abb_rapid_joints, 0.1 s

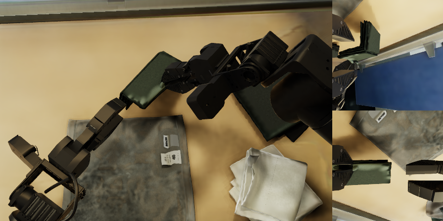R joints -45 -30 48 -98 28 1 69, 527 36 140, 29 55 -78, 59 53 60, 9. L joints 20 21 11 -122 109 35 17, 455 153 148, 77 -60 -21, 7 -24 97, 55. Camera 153 67 790, 42 -3 -91, -6 -100 0
T_ROB_R: MoveAbsJ [-44.5,-29.6,47.6,-97.9,28.2,1.1,69.2], vmax, fine, tool0;
T_ROB_R: g_MoveTo 9.1;
T_ROB_L: MoveAbsJ [19.7,21.1,11.2,-122.4,109.3,35.3,17.0], vmax, fine, tool0;
T_ROB_L: g_MoveTo 55.1;

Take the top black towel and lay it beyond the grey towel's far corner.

T_ROB_R: MoveAbsJ [-44.7,-29.6,47.5,-98.0,28.3,1.2,69.2], vmax, fine, tool0;
T_ROB_R: g_MoveTo 0.0;
T_ROB_L: MoveAbsJ [19.4,20.2,10.7,-120.8,114.6,35.5,17.9], vmax, fine, tool0;
T_ROB_L: g_MoveTo 55.0;
